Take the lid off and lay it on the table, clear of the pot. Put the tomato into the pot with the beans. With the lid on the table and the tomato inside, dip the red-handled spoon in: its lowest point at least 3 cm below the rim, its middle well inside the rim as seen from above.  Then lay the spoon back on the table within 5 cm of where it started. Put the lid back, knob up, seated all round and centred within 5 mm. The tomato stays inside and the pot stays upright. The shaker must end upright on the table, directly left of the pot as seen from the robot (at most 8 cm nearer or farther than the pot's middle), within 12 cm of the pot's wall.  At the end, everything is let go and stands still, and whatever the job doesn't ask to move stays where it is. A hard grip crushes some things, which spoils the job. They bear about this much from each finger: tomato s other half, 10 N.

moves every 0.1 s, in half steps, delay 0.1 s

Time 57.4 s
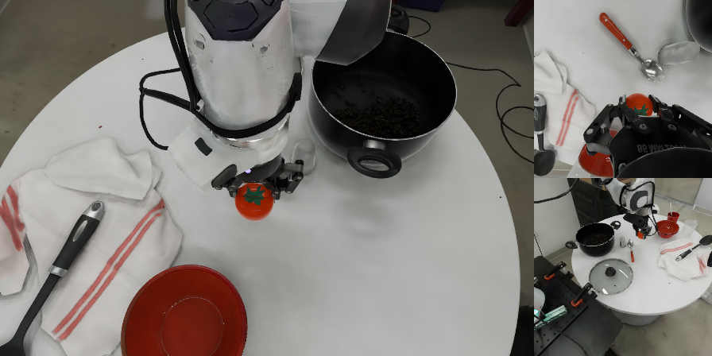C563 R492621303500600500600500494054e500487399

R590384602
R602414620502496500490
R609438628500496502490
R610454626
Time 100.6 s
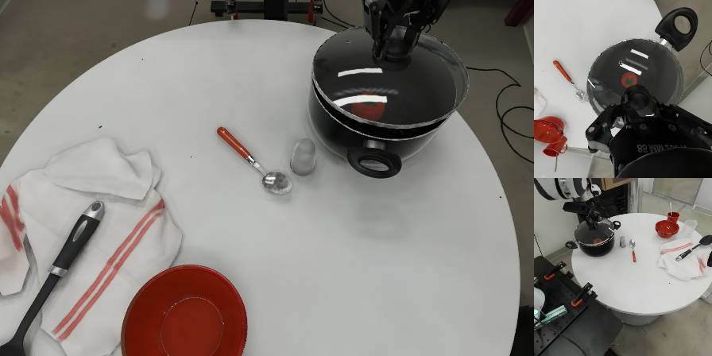C563 R545597352503599489595500533046e506450428

R490498524
R490496524
R490496524
R490496524
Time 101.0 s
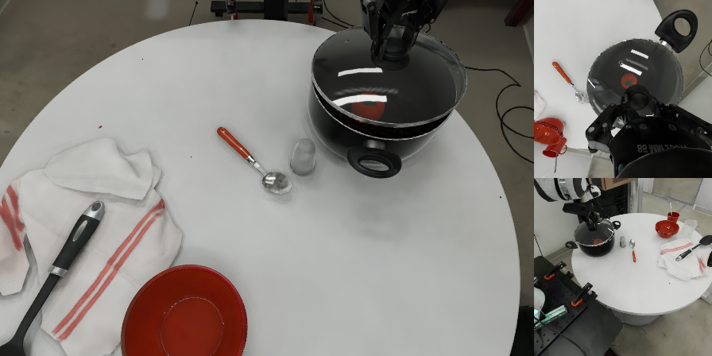C563 R545598353504599489595500533046e506450428

R490498524
R490502524504500502490
R490506522506500504490
R490510522508500504490
R492516520510500504490
R492520520514500506490
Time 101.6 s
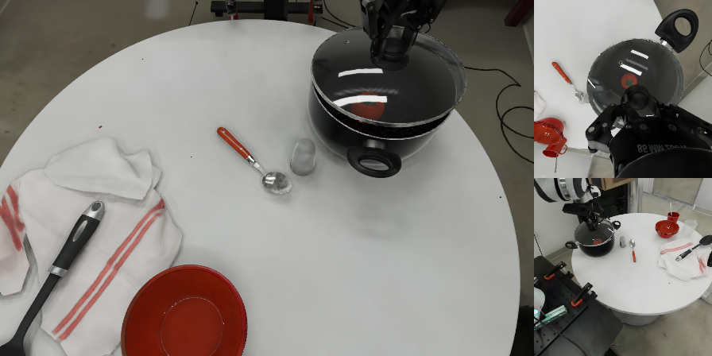C563 R544598354504599488595500533046e506450427

R492522516516500506490
R494524514518500506490
R496526512518500506490
R498526510518500506490
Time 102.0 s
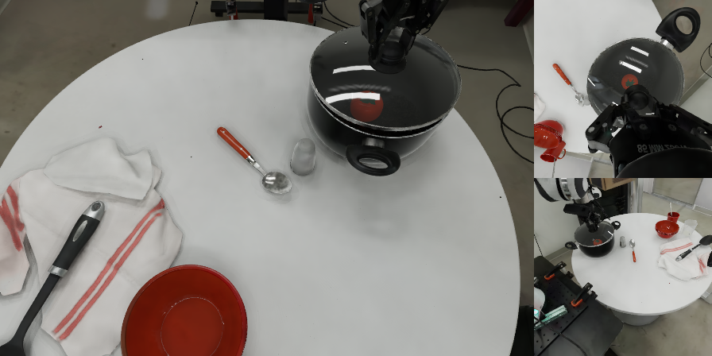C563 R544600353502600492595501532046e506451426

R500526506518500504490
R500520508514500504490
R498516510512500502490
R498512514510498502490
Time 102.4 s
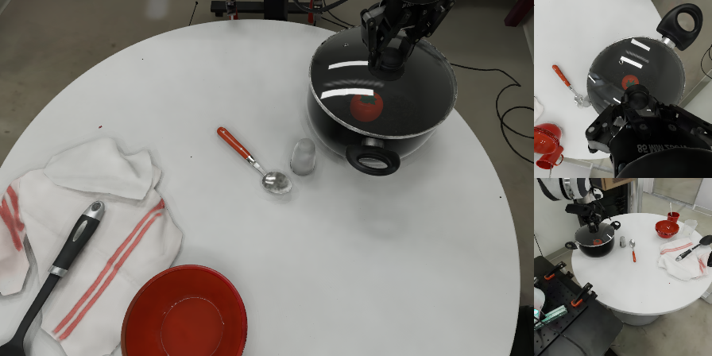C563 R544602352500600496595501532046e506453423

R498512516510498500490
R498512516510498500490
R498512516510498500490
R498512516510498500490
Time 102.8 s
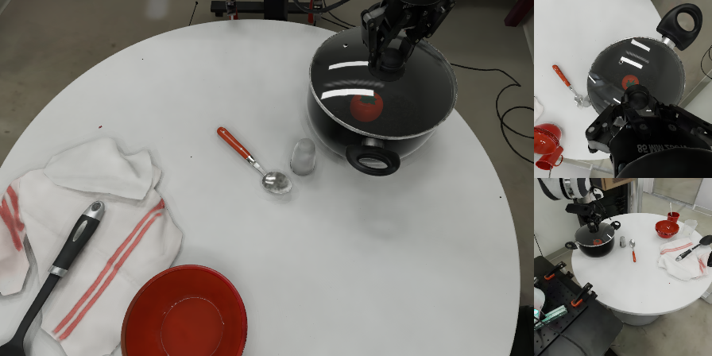C563 R544602352500600497595501532046e506453423

R498512516508498500490
R498512514
R498512514
R498512514
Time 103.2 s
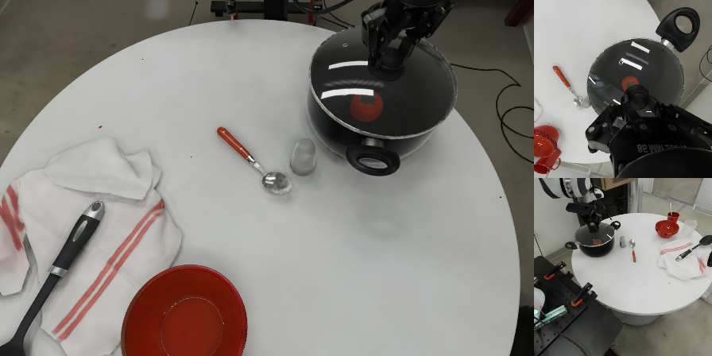C563 R544602352499600499595501533046e506453423

R498512512
R500512512
R500512512502500500529
R500512512502500500529
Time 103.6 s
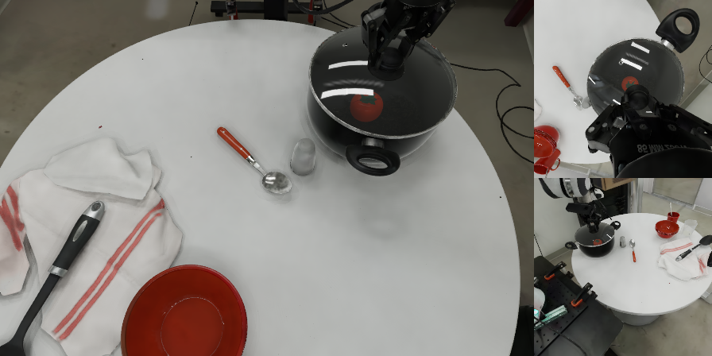C563 R544602353499600499594501533046e506454423

R500512512502500500529
R500504504500502498521
R500492494496502498512
R498486490
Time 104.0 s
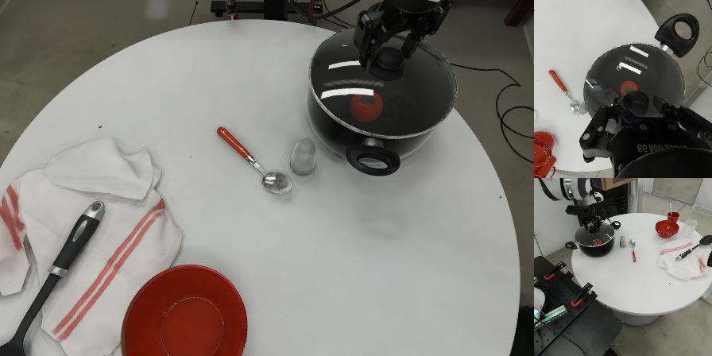C563 R544605355499600502594500533073e506455421

R500486490
R500486492
R500488496
R498490498
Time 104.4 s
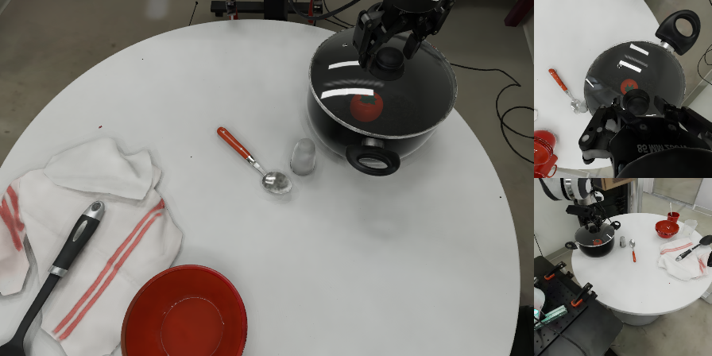C563 R544605354500600501595500532075e506455421

R498494502
R498498504
R498500506
R498476504
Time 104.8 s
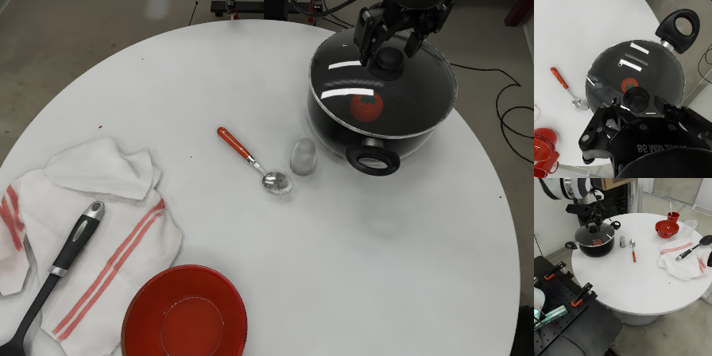C563 R544604354500600500595500532075e506454422

R498452502
R480432484504518500500
R457420473508536500500
R435436457512550500494
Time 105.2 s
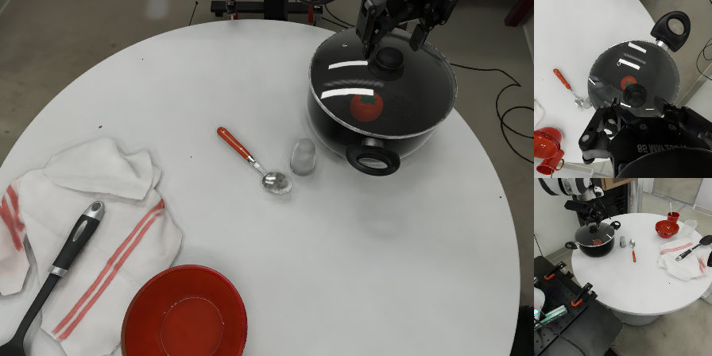C563 R544598353501600500596499527075e505451425

R427456443514560500494
R427482437514566498500
R431502433516568498500
R435516433516570496500
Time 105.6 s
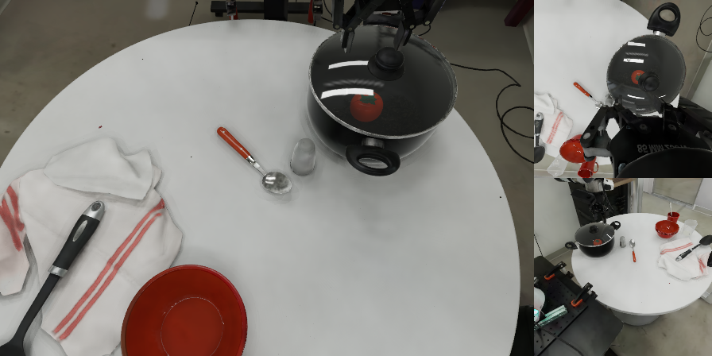C563 R530589344503600503600497493069e501449428

R439528431516570496500
R443538429518570494500
R443544429518570494500
R445554427518572494500
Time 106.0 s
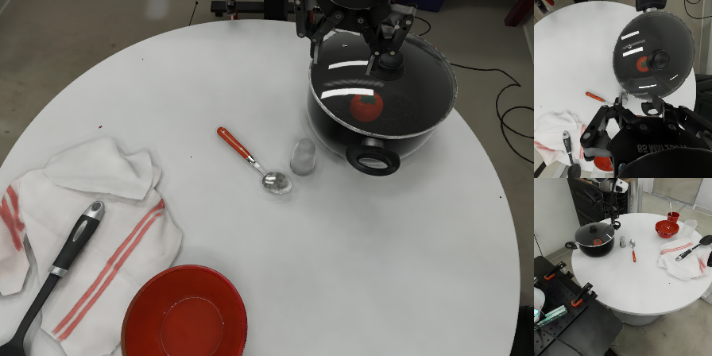C563 R521590337507600506593496462069e499452424

R445562429518572494500
R453580435518572494500
R459594441518570494500
R475608454518562496500
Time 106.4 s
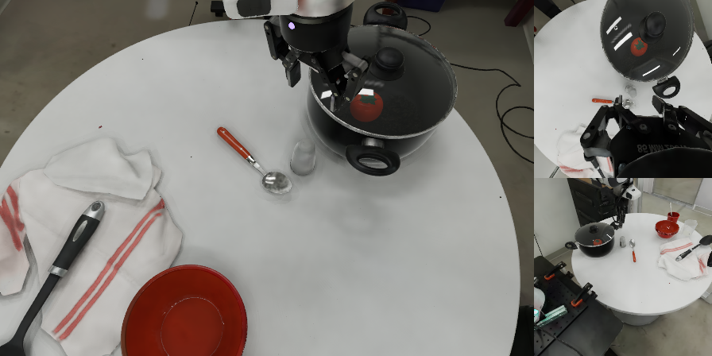C563 R512596329513599508573496431069e495459417

R489618466516556496500
R504606476512538498500
R510592482508522500500
R512564484504510502500
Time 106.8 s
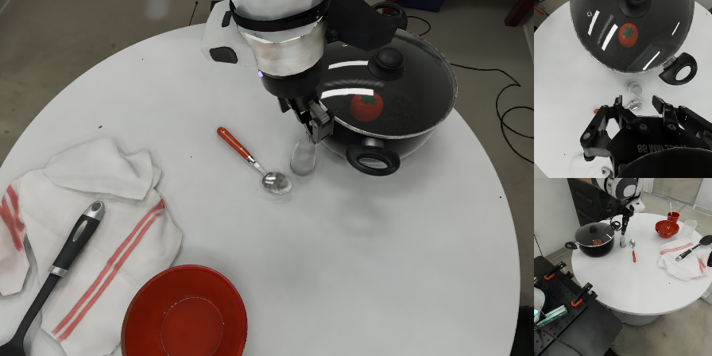C563 R509609326518598510553499415069e493468410

R510542484502506502500
R506526486
R502520488
R500520490
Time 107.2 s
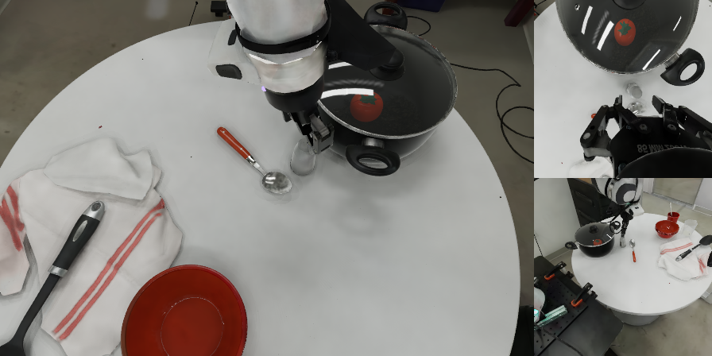C563 R510613325519598510551499414069e493471407

R502522492
R502522494
R504518494
R502510496
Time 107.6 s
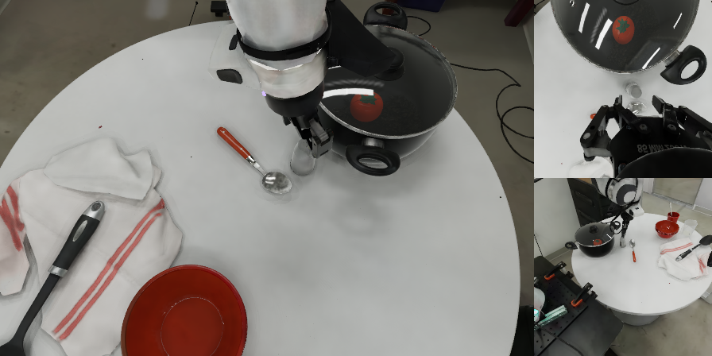C563 R510615324518598510550500414069e494472407

hold
hold
R498494502
R500496504
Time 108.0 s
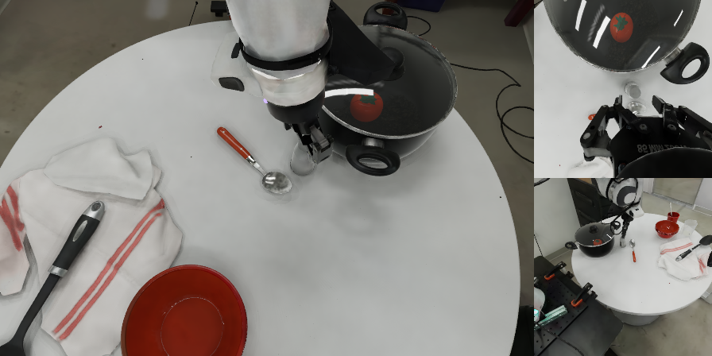C563 R510616323518598510550500413069e495474406

R500496506
R500496506
R500496506
R500496504
R500496504
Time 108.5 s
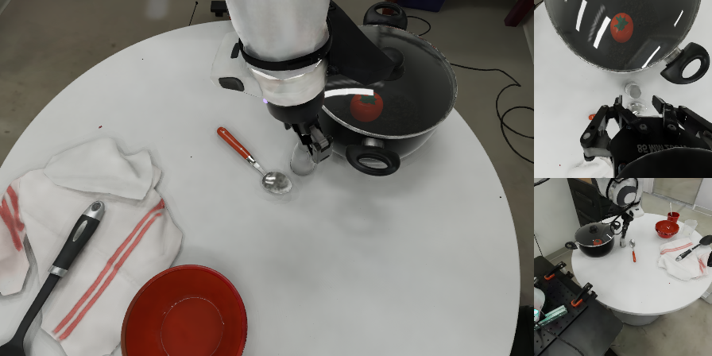C563 R510616323518598510550500413069e495474406

R500496502
R500496502
R500496502
R500496502
R500496502
R500496502
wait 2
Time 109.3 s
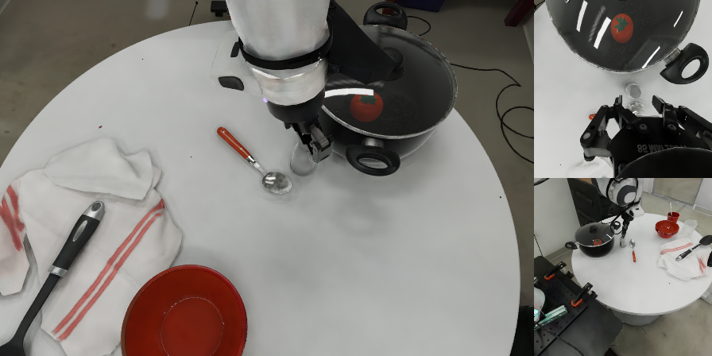C563 R510616323518598511550500413069e495474406

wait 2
R502520504
R504538506
R502538504
R504546498
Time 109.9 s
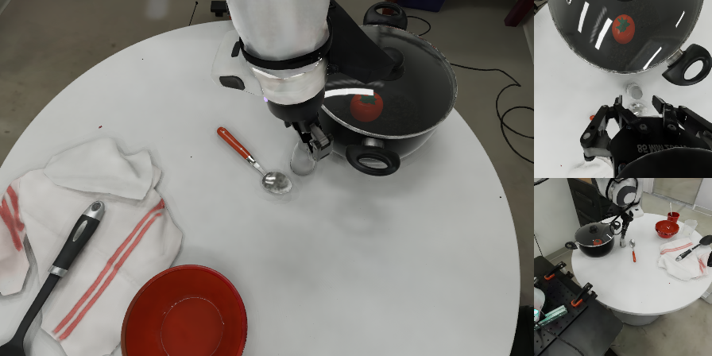C563 R510617325518598512550501413069e495474406

R506550494
R506552490
R506550488
R506546484
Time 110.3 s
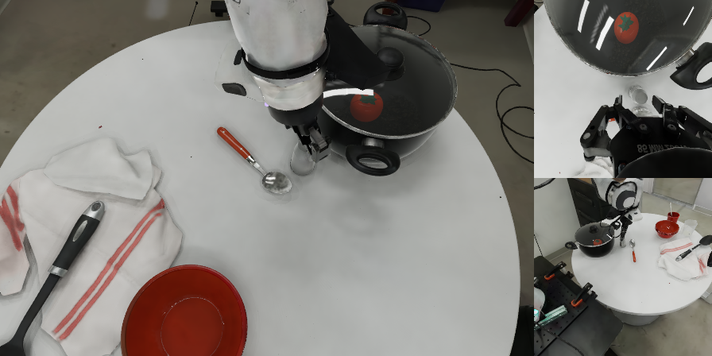C563 R511621327518597513550502413069e494476404

R506540482
R508538480
R508538480
R508538478
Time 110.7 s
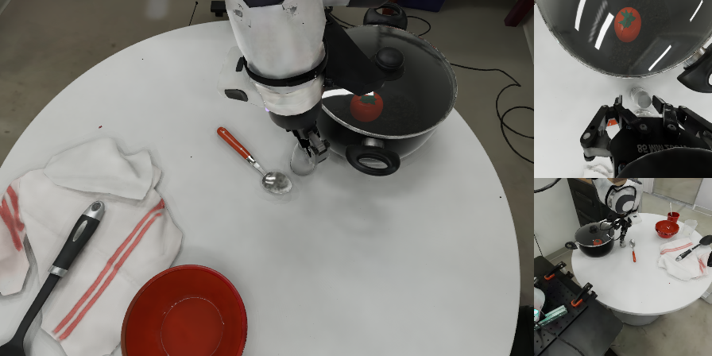C563 R511624328518597513550502413069e494478403

R506534478
R506530478
R504524476
R504522476
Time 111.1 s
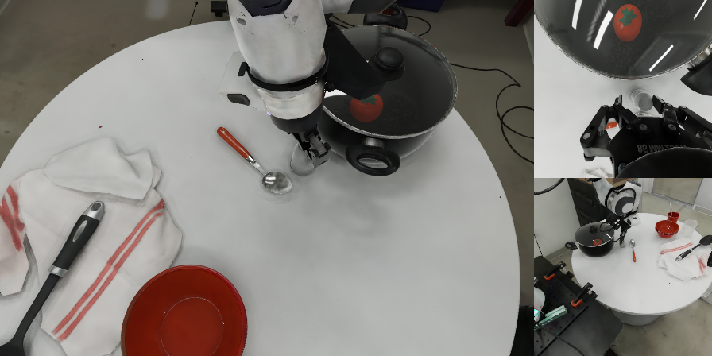C563 R512626328518597513550502413069e494479403

R504520476
R504520478
R502520482
R500516488
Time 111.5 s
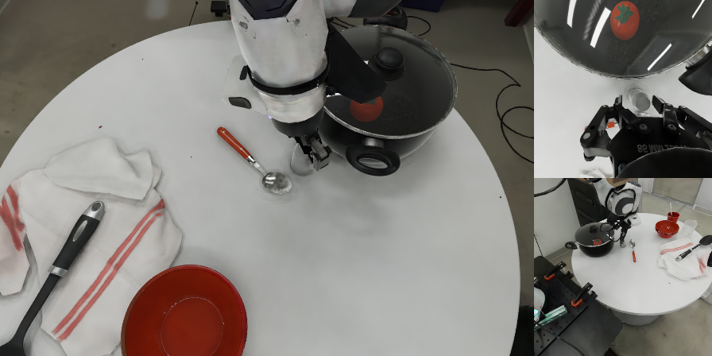C563 R512627326518598511550501413069e495480402

R498510494
R496502496
R496496500
R498494502
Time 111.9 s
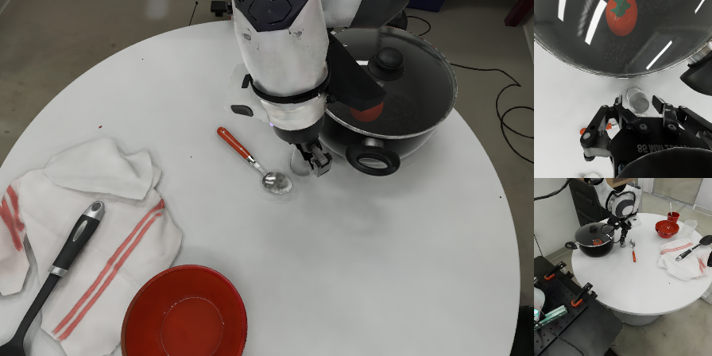C563 R512630325518598510550500413069e495483401

R498496504
R498496504
R498496504
R500496504
R500496504
R500496504
R500496504
R500496504
R500496504
R500496504
R500496504
R500496506
R500498506
R500498506
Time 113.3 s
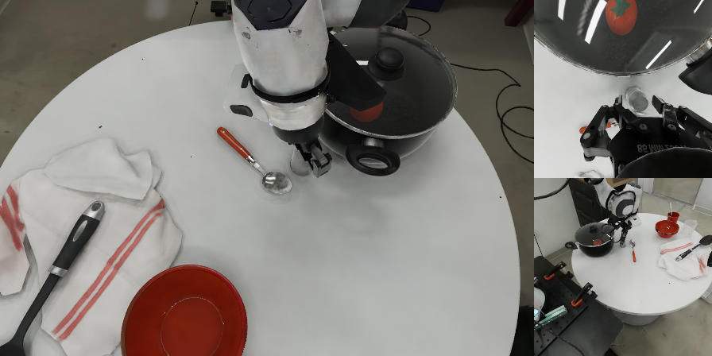C563 R512629324518598510550500413069e495482401

hold
hold
hold
hold
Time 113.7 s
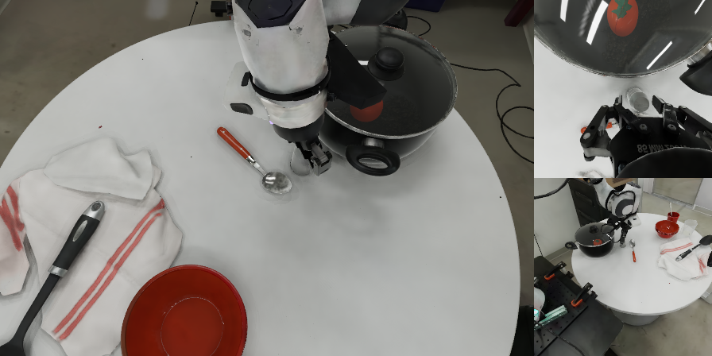C563 R512629325518598510550500413069e495482401

hold
R498500498502500500460
R498500498502500500460
R498500498500500500460
R500500496500500500460
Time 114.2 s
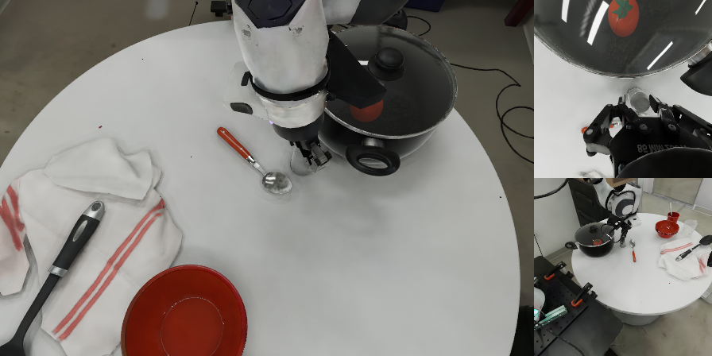C563 R512629325518598511550500413051e495482401

R500500496500500500460
R500502496500500500461
R500502496500500500461
R500502496500500500461
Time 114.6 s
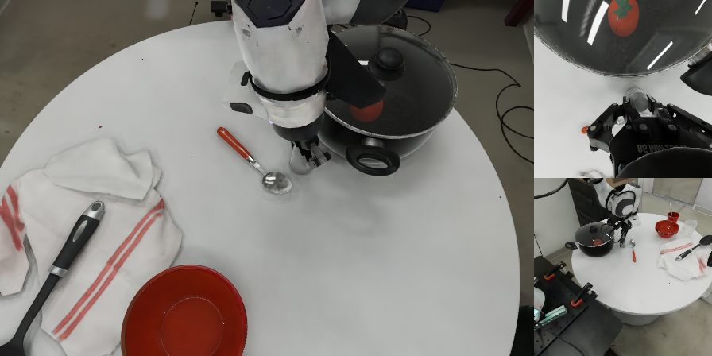C563 R512629325518598511550500413039e495482401

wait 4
R496484498
R494466496
R490426494500484500490
R486392492500468500490
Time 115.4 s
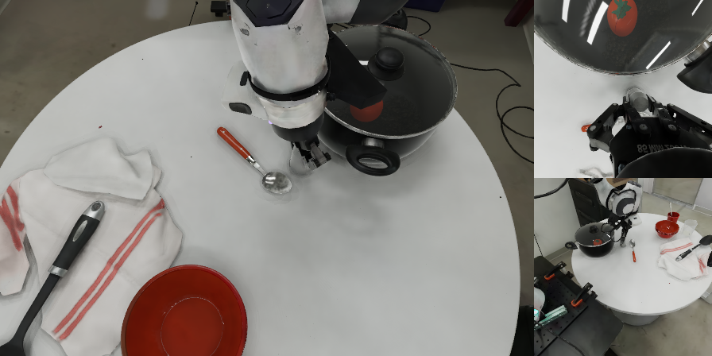C563 R512627324518598511551501414039e495481402

R490360496500452500490
R494342498500444498490
R514342508500440498490
R528350513500438498490
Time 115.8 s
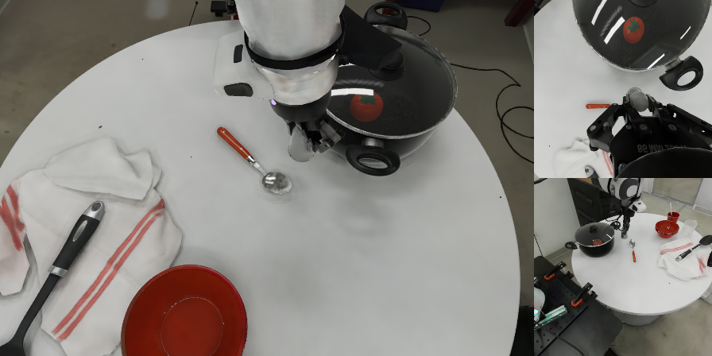C563 R510609322514598515569501428039e496472407

R552370523500436498490
R571388529498434498490
R589416534498434498490
R601438542498434500490
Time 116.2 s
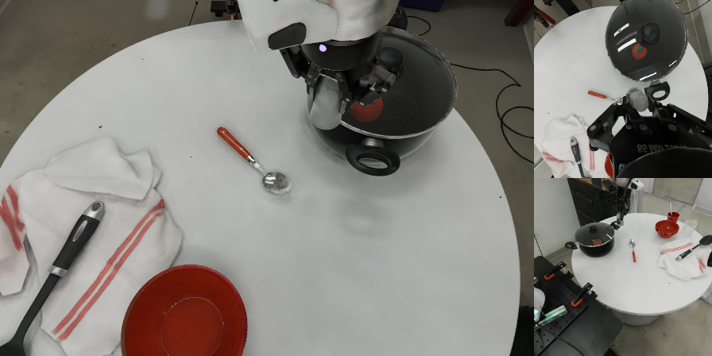C563 R518588324510598519588501453039e498463413

R609460548500434500490
R613472550500434500490
R611478548498436500490
R609478546498436500490
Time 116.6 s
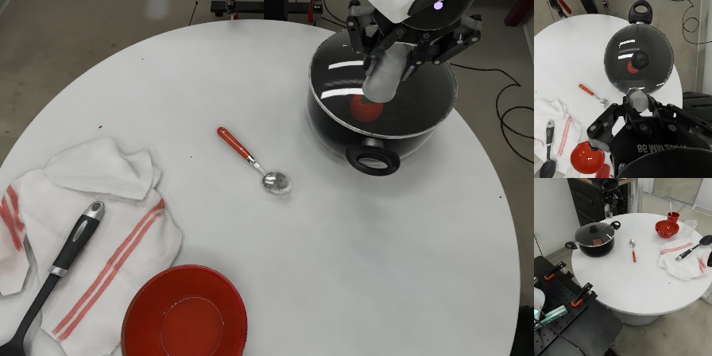C563 R536582329503598522599500485039e504459416

R607476544498434500490
R607474542498434500490
R607474540498434500490
R607474538498434498490
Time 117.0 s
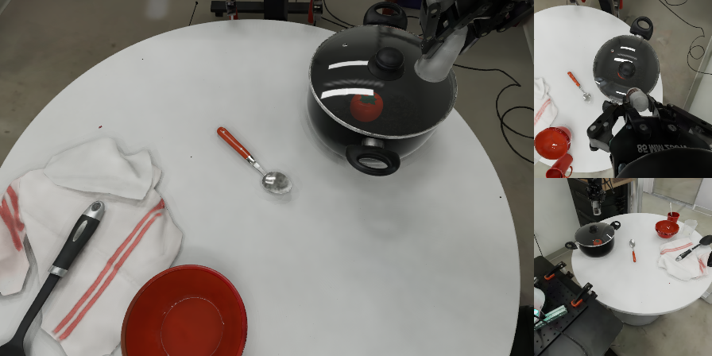C563 R554579336496597522598501518039e510459417

R609476534498434498490
R611478532498436498490
R609502530498436498490
R609526530498434498490
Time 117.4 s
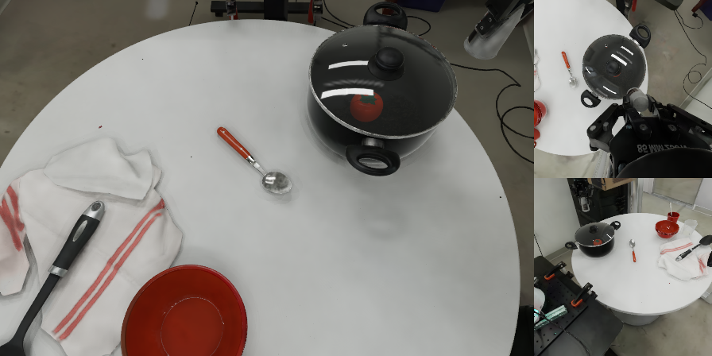C563 R570576342489598519587501549039e516459419

R593568526500434498490
R576600521502434496490
R554628511502436494490
R540644503500436492490
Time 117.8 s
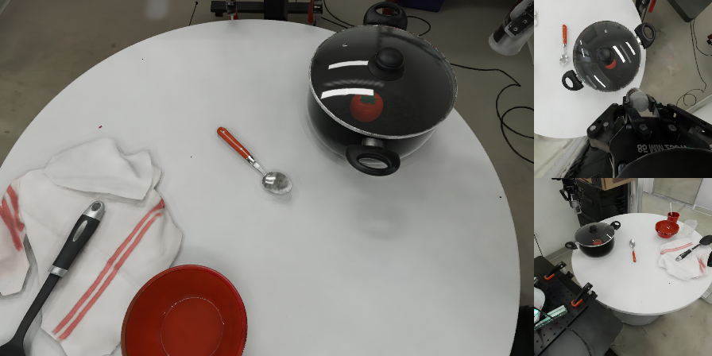C563 R582583349481597514566502575039e522462417

R524652498500436492490
R514656498500436492490
R506648498500438492490
R502638500500442492490
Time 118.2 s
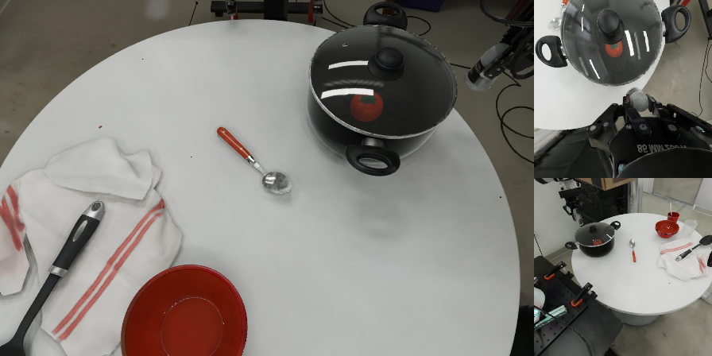C563 R584605350477597509539500592039e525472410

R502614500498456492490
R504594498498468492490
R508570498498480492490
R512552496498488492490
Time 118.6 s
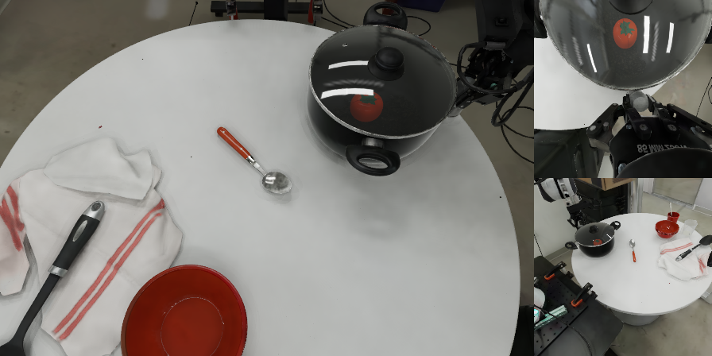C563 R581622351476597505519499598039e527481405

R516536494496492492490
R518528492496496492490
R520520492496496492490
R522514492496496494490
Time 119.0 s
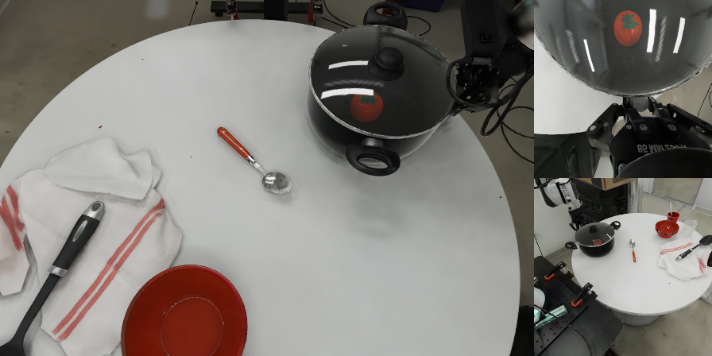C563 R580627351476597505517499599039e527484404

R522510492496496494490
R522510494498498492490
R520510496498498492490
R520510496498498492490
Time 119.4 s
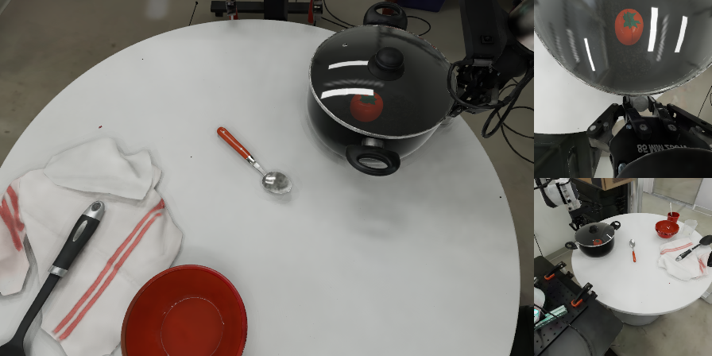C563 R580628350476597504516500599039e528484404

R516508496498498494490
R510506498
R506504498
hold
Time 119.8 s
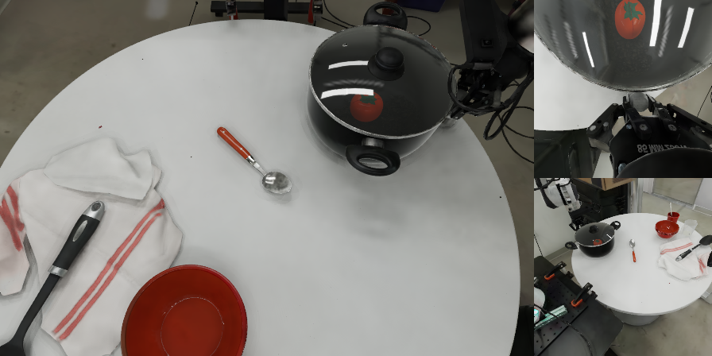C563 R582629350479598503516500599039e528485404

hold
hold
hold
R498498500500500500521
R498498500500500500521
